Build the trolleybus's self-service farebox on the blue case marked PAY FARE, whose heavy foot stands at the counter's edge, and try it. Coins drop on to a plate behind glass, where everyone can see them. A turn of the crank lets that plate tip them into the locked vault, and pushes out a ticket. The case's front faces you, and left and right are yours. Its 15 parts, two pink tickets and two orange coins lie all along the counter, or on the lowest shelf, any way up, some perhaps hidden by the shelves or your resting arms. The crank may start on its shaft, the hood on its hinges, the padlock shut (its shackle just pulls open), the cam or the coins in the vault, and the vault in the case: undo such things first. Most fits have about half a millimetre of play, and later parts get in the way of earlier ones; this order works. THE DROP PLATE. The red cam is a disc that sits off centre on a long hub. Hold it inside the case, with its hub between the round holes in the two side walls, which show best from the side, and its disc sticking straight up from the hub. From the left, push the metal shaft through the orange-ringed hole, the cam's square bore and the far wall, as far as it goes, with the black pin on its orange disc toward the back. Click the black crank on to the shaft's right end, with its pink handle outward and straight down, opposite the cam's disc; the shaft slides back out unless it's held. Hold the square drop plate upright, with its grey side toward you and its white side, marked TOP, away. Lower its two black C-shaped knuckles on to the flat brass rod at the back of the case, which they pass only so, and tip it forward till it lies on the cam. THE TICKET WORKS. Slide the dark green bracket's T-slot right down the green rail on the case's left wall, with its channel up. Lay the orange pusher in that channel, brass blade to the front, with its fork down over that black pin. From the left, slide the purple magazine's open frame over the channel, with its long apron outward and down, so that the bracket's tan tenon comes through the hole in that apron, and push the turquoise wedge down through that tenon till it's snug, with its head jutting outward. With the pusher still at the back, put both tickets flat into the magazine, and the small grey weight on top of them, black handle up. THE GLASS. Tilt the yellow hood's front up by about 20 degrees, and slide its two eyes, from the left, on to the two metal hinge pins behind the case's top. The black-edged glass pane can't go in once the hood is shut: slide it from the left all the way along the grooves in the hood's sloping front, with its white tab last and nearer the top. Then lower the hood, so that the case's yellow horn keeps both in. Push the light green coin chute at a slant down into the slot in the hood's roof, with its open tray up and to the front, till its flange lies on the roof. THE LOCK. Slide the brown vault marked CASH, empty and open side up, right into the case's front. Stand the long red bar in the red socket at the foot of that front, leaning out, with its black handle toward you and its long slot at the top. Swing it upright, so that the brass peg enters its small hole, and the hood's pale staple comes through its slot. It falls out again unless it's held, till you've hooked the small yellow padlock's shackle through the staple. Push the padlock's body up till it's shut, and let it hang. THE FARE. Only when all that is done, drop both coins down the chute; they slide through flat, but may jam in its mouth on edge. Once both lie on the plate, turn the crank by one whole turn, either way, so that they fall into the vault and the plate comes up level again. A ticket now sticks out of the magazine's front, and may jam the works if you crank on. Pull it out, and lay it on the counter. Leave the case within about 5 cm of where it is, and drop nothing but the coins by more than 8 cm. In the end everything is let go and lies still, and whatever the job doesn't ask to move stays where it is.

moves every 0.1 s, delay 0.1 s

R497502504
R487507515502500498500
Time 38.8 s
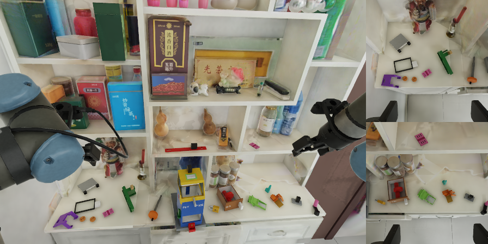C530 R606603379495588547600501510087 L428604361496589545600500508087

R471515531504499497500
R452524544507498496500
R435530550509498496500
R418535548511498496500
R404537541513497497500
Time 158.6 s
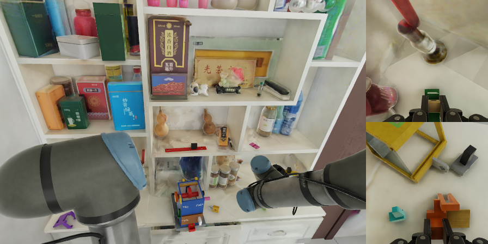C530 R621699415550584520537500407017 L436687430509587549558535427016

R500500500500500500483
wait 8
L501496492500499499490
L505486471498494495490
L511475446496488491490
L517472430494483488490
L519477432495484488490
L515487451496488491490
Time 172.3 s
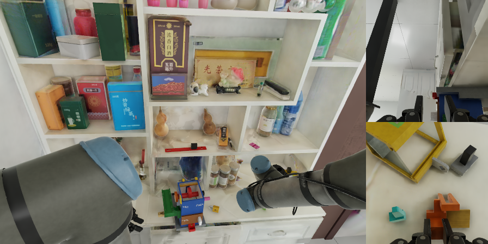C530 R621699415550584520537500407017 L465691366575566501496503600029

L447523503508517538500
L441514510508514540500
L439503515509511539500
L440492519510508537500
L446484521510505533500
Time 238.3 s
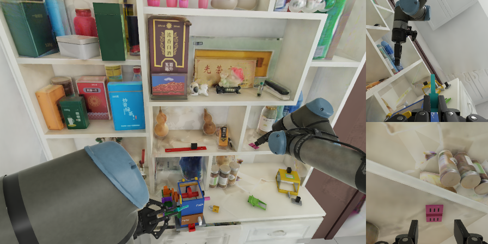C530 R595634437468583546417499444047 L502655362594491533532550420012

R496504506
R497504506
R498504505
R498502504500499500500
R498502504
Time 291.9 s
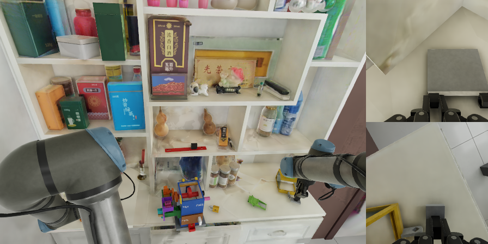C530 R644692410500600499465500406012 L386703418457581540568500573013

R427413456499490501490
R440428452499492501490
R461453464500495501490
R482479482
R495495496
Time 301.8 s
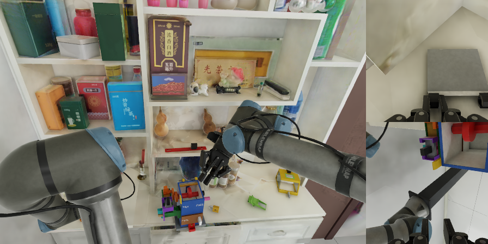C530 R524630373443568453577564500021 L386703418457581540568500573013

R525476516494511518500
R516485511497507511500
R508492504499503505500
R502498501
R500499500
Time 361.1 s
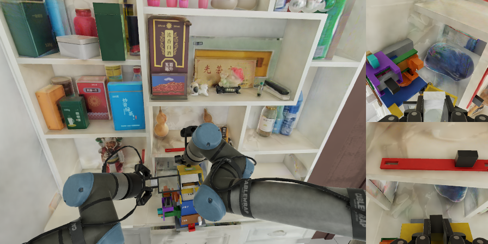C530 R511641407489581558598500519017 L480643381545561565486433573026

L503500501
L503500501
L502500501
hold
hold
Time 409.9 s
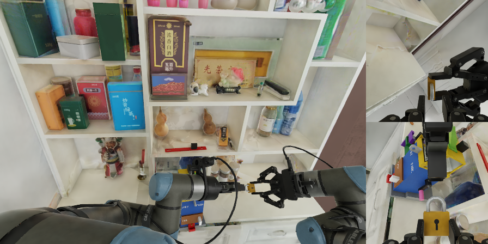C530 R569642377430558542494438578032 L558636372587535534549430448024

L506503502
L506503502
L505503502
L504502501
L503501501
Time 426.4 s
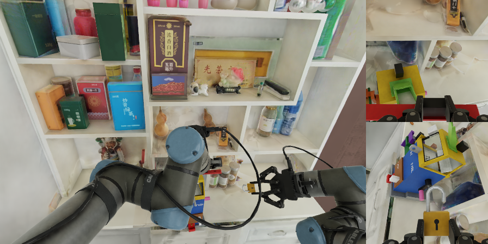C530 R569642377430558542494438578032 L523619376525575561597477489029

L500498494
hold
hold
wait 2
L500503500499500499490
L501514498494498496490
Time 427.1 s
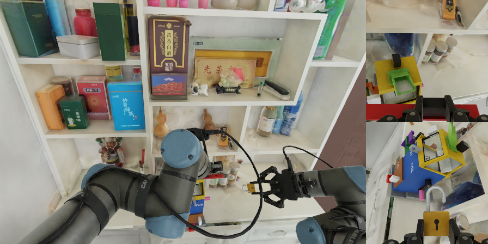C530 R569642377430558542494438578032 L523619372527575560596475488029

L501531495488494491490
L502547490480489485490
L502557486474485480490
L503562481469482476490
L504562477465478474490
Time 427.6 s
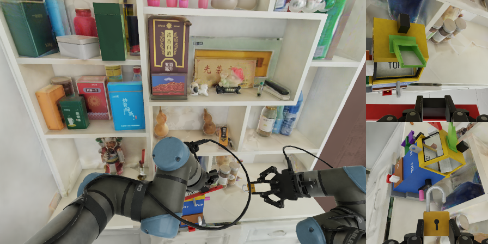C530 R569642377430558542494438578032 L524636368537582544589455511029

L506559474461474471490
L507550473458471469490
L508541474456469468490
L508529478456468468490
L508519483457468469490
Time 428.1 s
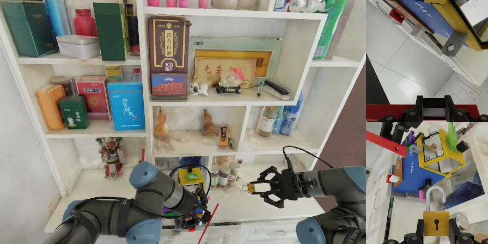C530 R569642377430558542494438578032 L527660356564575515544448574029

L506509489459470470490
L504503495462473472490
L501498500467476474490
L499496503473480478490
L497496504480484483490
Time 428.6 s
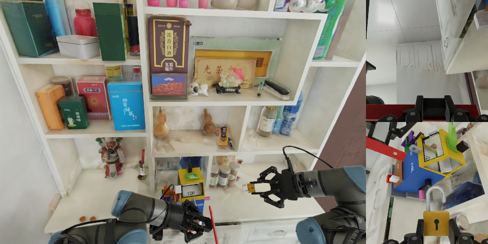C530 R569642377430558542494438578032 L530663353588546512489495599029

L498497503487490490490
L499499501494496496490
hold
hold
hold
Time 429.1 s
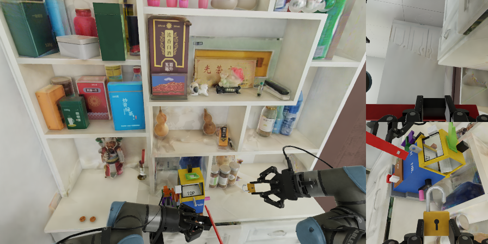C530 R569642377430558542494438578032 L529662353592537516478512597029

hold
L502502499497499497490
L506506497489497489490
L511511494477493479490
L512515496467487470490
L509519500460481466490
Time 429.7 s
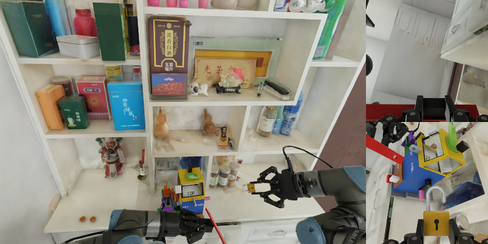C530 R569642377430558542494438578032 L532664352596523516477532592029

L501525507456476465490
L492532510456474469490
L486537511459474475490
L485536507467478482490
L489526503478486489490
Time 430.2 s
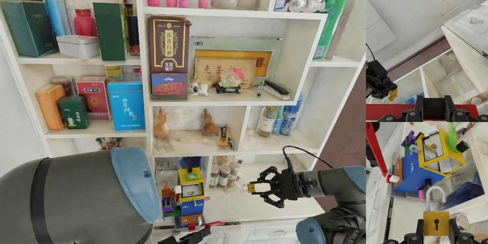C530 R569642377430558542494438578032 L530677356588495547482589542029

L495513501490493496490
L499503500497498499490
hold
hold
hold
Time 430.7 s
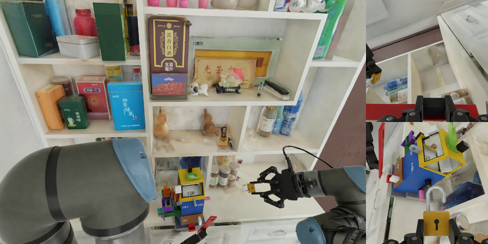C530 R569642377430558542494438578032 L528682356583496556485595528029

hold
hold
L500500499499498499490
L500500500498498499490
hold
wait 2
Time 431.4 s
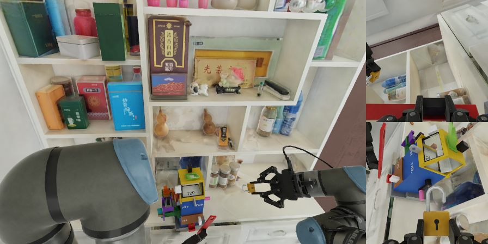C530 R569642377430558542494438578032 L528682356582497557486596526029

hold
hold
L497503506501496499490
L490509519501489497490
L483516528501483496490
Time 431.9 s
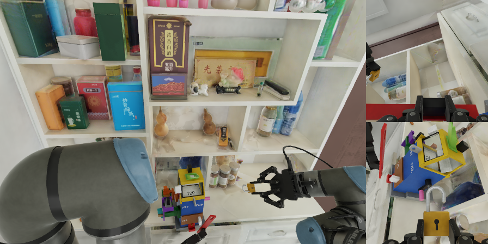C530 R569642377430558542494438578032 L527682358580496560485595526029

L483516525500484496490
L490509513500491498490
L497503503
hold
hold
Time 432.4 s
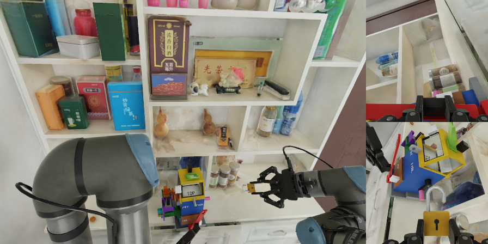C530 R569642377430558542494438578032 L522687365569492572485596525029

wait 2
L499502502
L499503504
L499503506
L500502505
L500503503
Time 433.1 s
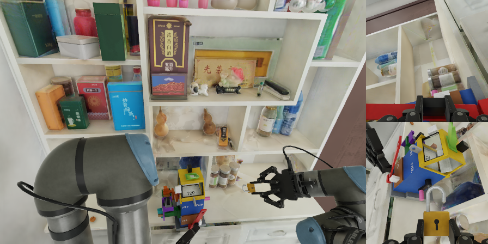C530 R569642377430558542494438578032 L522687366569492572485596524029

L500504502
L499504502
L499504502
L499503501
L499503501
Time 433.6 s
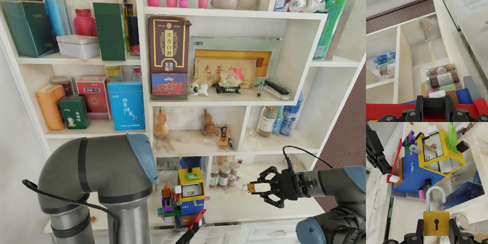C530 R569642377430558542494438578032 L522689367569492572485596524029

L500503501
L499502502499500499490
L499501502498500497490
L498500502497500495490
L498500502497500495490
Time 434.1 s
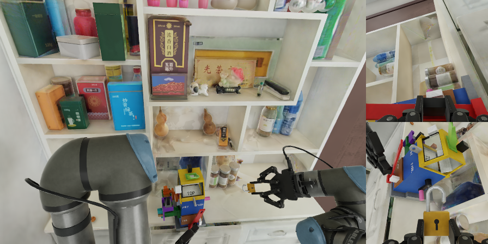C530 R569642377430558542494438578032 L521690367569492572487596523029

L498500501497500497490
L498500501497500497490
L498500501497500496490
L498499502497500495490
L498500502497500495490
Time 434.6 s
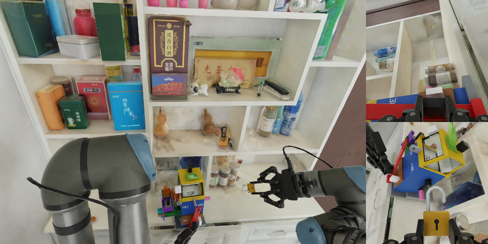C530 R569642377430558542494438578032 L520690368569491572493598519029

L499500502498500497490
hold
hold
hold
hold
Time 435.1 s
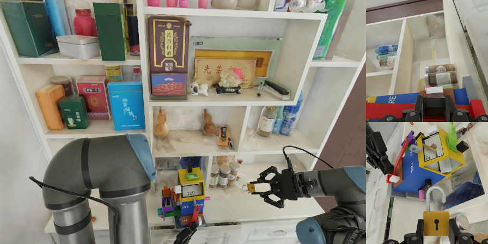C530 R569642377430558542494438578032 L520690368568490572497599517029

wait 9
L498500502499499500490
L498500502498499500490
L498500503497499499490
L498499504
L498499503
L498499503
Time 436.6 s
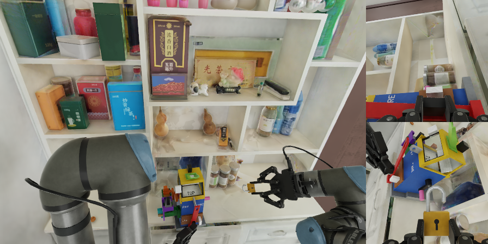C530 R569642377430558542494438578032 L520690368568491573498599514029

L498499502
L498499502
L498499502
L499499502
L499499502
L499499502
L499499502
L499499502
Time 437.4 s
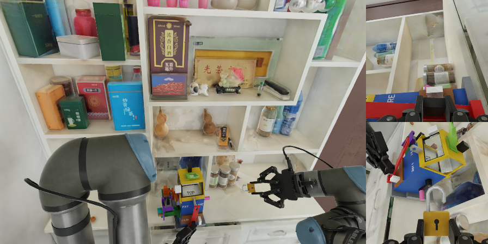C530 R569642377430558542494438578032 L520690369568492573498599514029

L499499502
L499499502
L499499502
L499500501502500500490
L499501501504500501490
L499501500505500501490
L499502500505500501490
L500501500503500501490
hold
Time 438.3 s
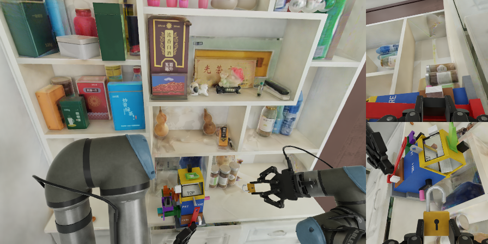C530 R569642377430558542494438578032 L520690368568488572497598519029

hold
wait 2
L500499501499500499490
L499499502497500499490
L499499502496500499490
L499499502496500499490
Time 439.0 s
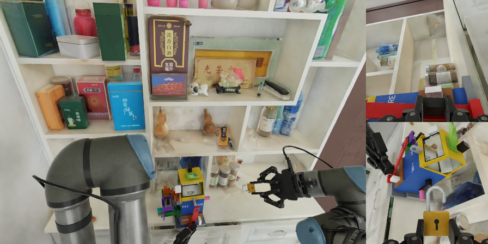C530 R569642377430558542494438578032 L520690369568489572497598517029

L500499502496500499490
L500498503496500499490
L500499502
hold
hold
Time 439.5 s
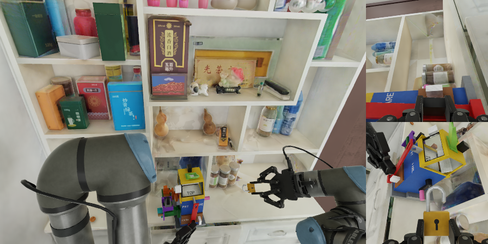C530 R569642377430558542494438578032 L520690370568492573498599512029

hold
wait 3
L499500501498500499490
hold
L499499502497500499490
L500499501497500500490
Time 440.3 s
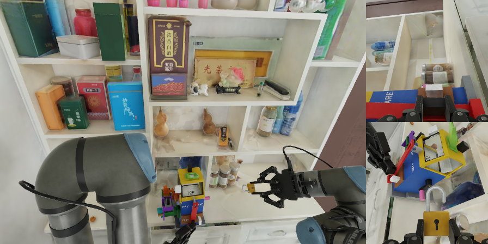C530 R569642377430558542494438578032 L520690370568493573499599510029

L500499502496500499490
L500499502497500499490
hold
hold
hold
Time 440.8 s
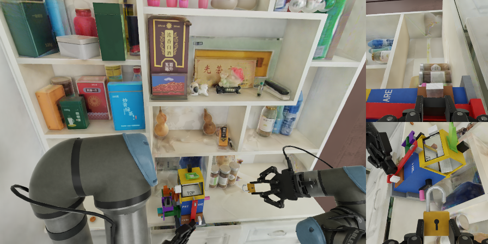C530 R569642377430558542494438578032 L519689370568495573500600506029

hold
L500499500499500500490
L500499501498500500490
L500499501497500500490
L500499502497500499490
L500499502496500499490
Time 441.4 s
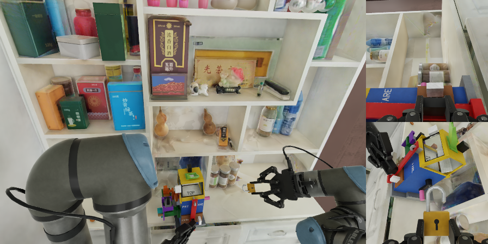C530 R569642377430558542494438578032 L519689371568497573500600504029

L500499502496500499490
L500499502496500499490
L500499501497500499490
hold
hold
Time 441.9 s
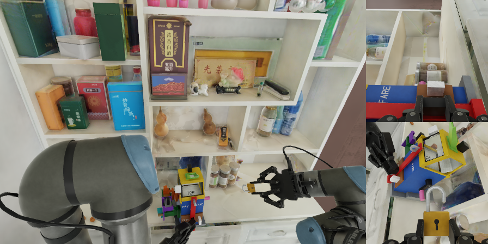C530 R569642377430558542494438578032 L519689372568500573502600499029

hold
hold
R498501500500500499490
R492505500501499497490
R484509500501498494490
R476513499503498492490
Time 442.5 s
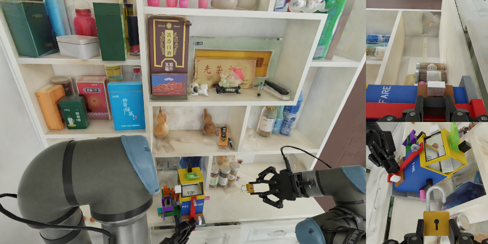C530 R568643377431560542493437578032 L519689372568500573502600498029

R470515498504498490490
R466515497506498489490
R463512496507497488490
R462509494509497489490
R461505492511497491490
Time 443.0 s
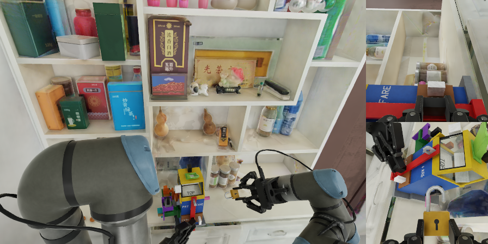C530 R553649375440567545479433572032 L519689372568500573502600498029

R462501491512498493490
R464497491512498495490
R469495490511498497490
R474494491510498498490
R480494492507499499490
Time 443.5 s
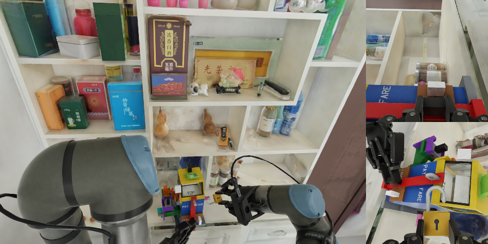C530 R537649371444563554470424558032 L519689372568500573502600498029

R487495495505499500490
R495498497
hold
hold
hold
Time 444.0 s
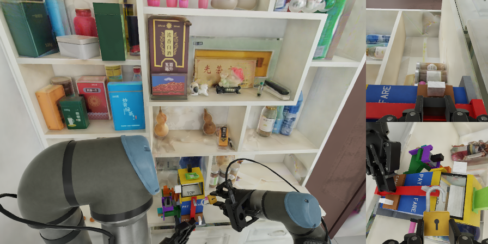C530 R533647369444560557469421553032 L519689372568500573502600498029

hold
R499503500500502500490
R495511501500505499490
R491520502500510499490
R488526502502514500490
R486525500504515502490
R486520497507514503490
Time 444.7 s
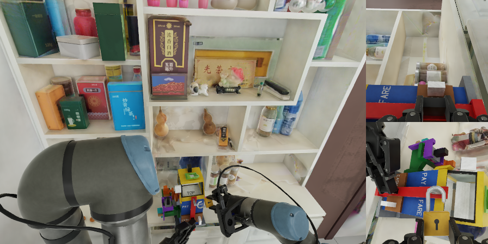C530 R530654370452559565477420555032 L519689372568500573502600498029

R486513495508512505490
R489506495509510505490
R492502496506506504490
R497500498503502502490
hold
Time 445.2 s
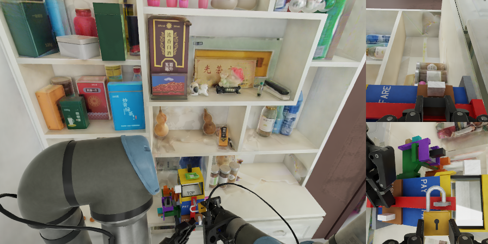C530 R525658368459548578491413549032 L519689372568500573502600498029

hold
hold
hold
R499502503
R499503505
R498503505
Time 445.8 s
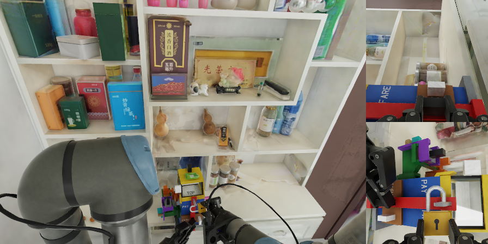C530 R525659368459548578491413549032 L519689372568500573502600498029

R498502504
R498502504
R499502505
R499502504
R499501503
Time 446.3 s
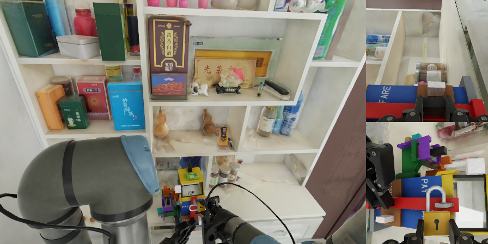C530 R524660371459548578491413549032 L519689372568500573502600498029

R499501503
R499501503
R499501503
R499501502
R499500502
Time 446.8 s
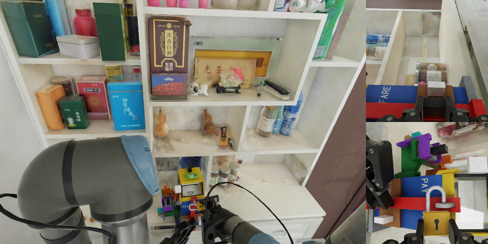C530 R524661372459548578491413549032 L519689372568500573502600498029

R499500502
R499500502
R499501502
R499501502
R499500502
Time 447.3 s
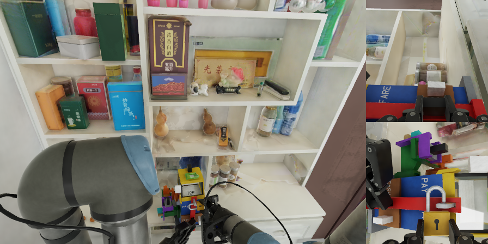C530 R524662373459548578491413549032 L519689372568500573502600498029

R499500502
R498500503
R498501503
R499500502
hold
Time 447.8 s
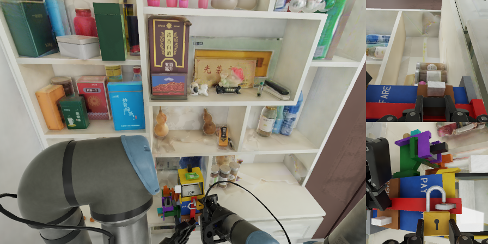C530 R524662374459548578491413549032 L519689372568500573502600498029

hold
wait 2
R500499499498501501490
R500499499497501500490
R501499499
R502500500
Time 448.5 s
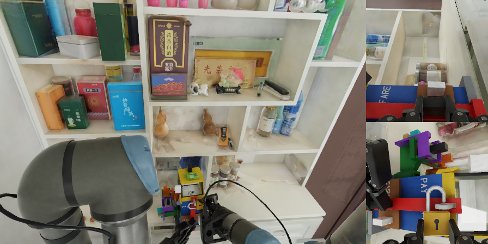C530 R524662374460550577491414551032 L519689372568500573502600498029

R503501500
R503501501
R503500501
R503500501
R503500500
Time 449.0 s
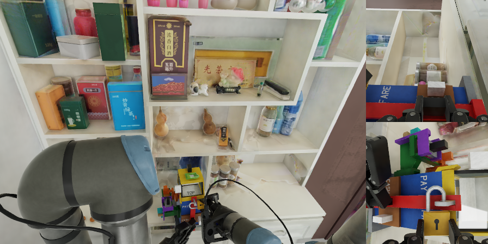C530 R525662374460550577491414551032 L519689372568500573502600498029

R502501500
hold
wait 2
R502501500
R504501501499500500490
R506501501498500500490
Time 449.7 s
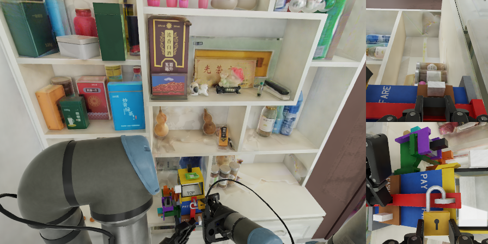C530 R526662374460550577491414551032 L519689372568500573502600498029

R506500501497500499490
R503502499497504506490
R501503497496508513490
R499506496496512519490
R499506496496512519490
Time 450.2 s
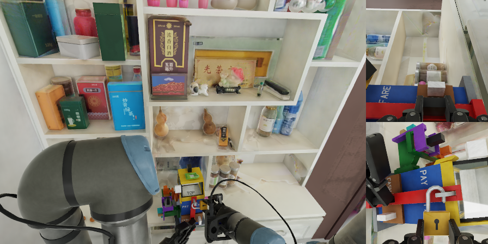C530 R527663374460550577502417556032 L519689372568500573502600498029

R498507496496512519490
R498506495496512518490
R498505495496512518490
R497505495496513518490
R497505496496512518490
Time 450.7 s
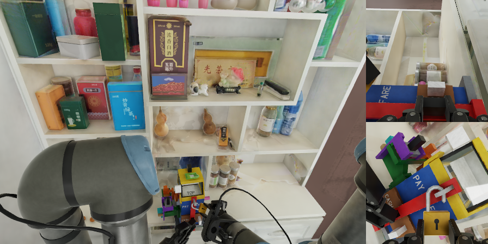C530 R527666372461544581537427557032 L519689372568500573502600498029

R496505496496513518490
R496505496497512518490
R495505496497513519490
R495504496496512518490
R495503496496512518490
